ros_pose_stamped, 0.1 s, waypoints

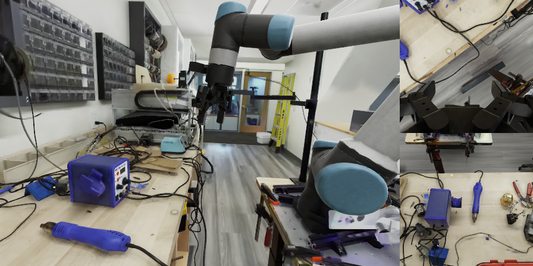R 363 -1 284, 12 -4 -99, -59 -81 -4, 85. Camera 369 570 362, 4 -98 -19, -100 -5 4
pose: {position: {x: 0.3631, y: -0.0012, z: 0.2841}, orientation: {x: -0.948, y: 0.312, z: -0.065, w: 0.001}}
gripper: {position: 0.0849}

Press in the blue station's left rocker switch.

pose: {position: {x: 0.4934, y: -0.0042, z: 0.1641}, orientation: {x: -0.938, y: 0.109, z: -0.329, w: -0.025}}
